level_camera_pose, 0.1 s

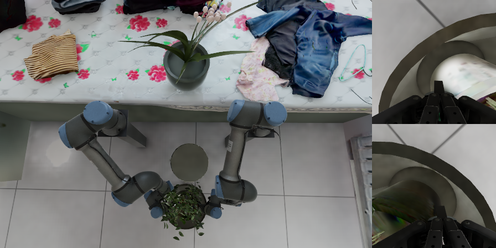R 127 1772 -269, -30 95 1, 73 24 -65, 0. L -107 1771 -267, 29 96 1, 74 -23 63, 0. Camera 1126, 1 97 24, 100 -1 0
R532943183470595501573524435000 L473943183529596501574477563000

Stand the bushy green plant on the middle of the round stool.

R531942182469595500572524435000 L476941182531595500574477564000
